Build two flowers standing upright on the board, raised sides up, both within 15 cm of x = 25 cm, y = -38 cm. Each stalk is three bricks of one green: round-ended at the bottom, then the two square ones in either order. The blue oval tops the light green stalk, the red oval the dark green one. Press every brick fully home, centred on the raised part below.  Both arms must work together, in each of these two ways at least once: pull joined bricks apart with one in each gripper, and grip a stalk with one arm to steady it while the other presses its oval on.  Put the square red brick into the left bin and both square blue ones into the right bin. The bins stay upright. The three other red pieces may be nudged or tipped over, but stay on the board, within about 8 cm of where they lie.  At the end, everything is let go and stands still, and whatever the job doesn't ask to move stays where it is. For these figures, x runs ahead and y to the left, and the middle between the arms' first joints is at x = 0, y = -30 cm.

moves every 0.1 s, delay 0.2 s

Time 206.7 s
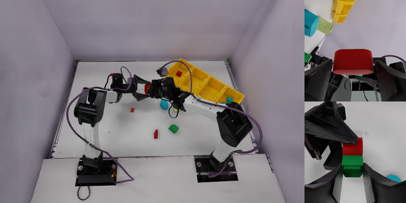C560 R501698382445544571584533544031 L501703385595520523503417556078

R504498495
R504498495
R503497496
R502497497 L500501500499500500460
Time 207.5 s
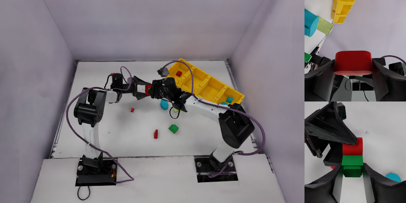C560 R502697381445544571583533545031 L501703385595519523503417556063

L500501500499500500460
R502500497 L500502501
R504499495 L499502501
R506497493 L498502502
R507495491 L497503504
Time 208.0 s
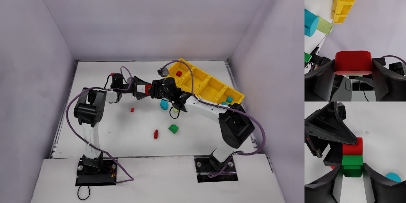C560 R502697381445544571583533545031 L501703385595519523503417556063

R508494489 L497504505
R509492488 L495505508
R511490486 L492506511
R513489486 L490507515499496501490
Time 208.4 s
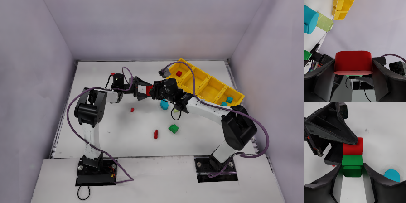C560 R503697378445544570583533544031 L502702383596519519505417556063

R517487480499499498490 L491507513499497501490
R520489475497498495490 L495507510
R525496468493495489490 L497507508
R527501464489492484490 L498507508
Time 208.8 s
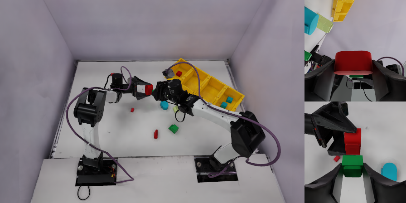C560 R507691373444543571583534545031 L500702384596519522504417556063

R527512464486490479490 L498507508
R525517466484488476490 L498507508
R523518468484487476490 L498507507
R523519468484486476490 L497508505
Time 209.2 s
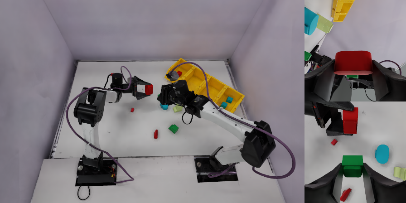C560 R515689364446555564584528546031 L500702385596519522504417556063

R522521469483486476490 L498506502
R522524470483486476490
R521527472482486476490
R522529472482486475490 L501498500
